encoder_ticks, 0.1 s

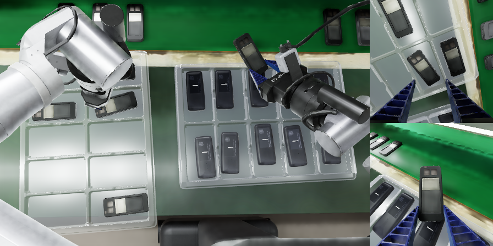R joints -14 -23 32 -101 -17 40 -84, 439 -43 71, 68 46 -58, 55 -83 -1, 46. L joints -55 74 -65 -99 72 69 -27, 371 335 103, 8 12 -99, 96 -28 4, 57. Camera 144 196 862, 18 -6 -98, -1 -100 6
1884,1786,2408,897,1855,2502,1093,46,1425,2887,1307,926,2871,2833,1743,57

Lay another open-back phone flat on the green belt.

1871,1794,2367,912,1865,2541,1124,36,1452,2908,1303,950,2874,2809,1752,56
